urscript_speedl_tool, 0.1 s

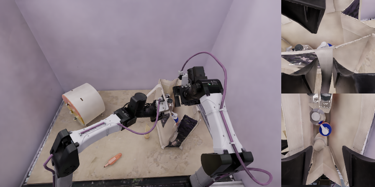R 233 534 449, -6 83 55, 99 -2 15, 67. L 141 575 417, 94 24 23, 16 29 -94, 31. Camera 839, 1 71 70, 100 -2 0

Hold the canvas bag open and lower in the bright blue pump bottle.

speedl(in_tool([0.064, -0.003, -0.090, 0.01, 0.40, 0.04]), a=5) # right
rq_move(55) # right
speedl(in_tool([-0.011, -0.005, -0.019, 0.00, 0.00, 0.00]), a=5) # left
rq_move(101) # left
